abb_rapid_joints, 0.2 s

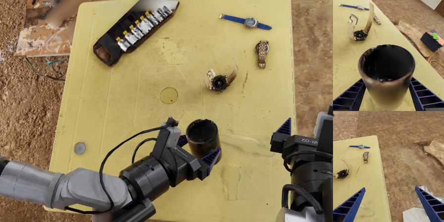R joints 2 -8 2 -120 -14 56 -95, 440 -203 166, 80 16 -57, 18 -98 -2, 103. L joints -24 34 -76 -103 -39 52 -15, 340 9 75, 78 -36 -52, -24 -93 29, 75. Camera 209 -135 857, 20 32 -93, 40 -89 -22
T_ROB_R: MoveAbsJ [1.6,-8.5,2.2,-120.0,-14.1,55.6,-95.3], vmax, fine, tool0;
T_ROB_R: g_MoveTo 103.4;
T_ROB_L: MoveAbsJ [-23.9,34.3,-76.0,-103.2,-39.1,51.7,-15.4], vmax, fine, tool0;
T_ROB_L: g_MoveTo 74.7;

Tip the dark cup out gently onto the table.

T_ROB_L: MoveAbsJ [-23.7,35.7,-75.1,-105.9,-36.4,53.1,-14.9], vmax, fine, tool0;
T_ROB_L: g_MoveTo 58.1;
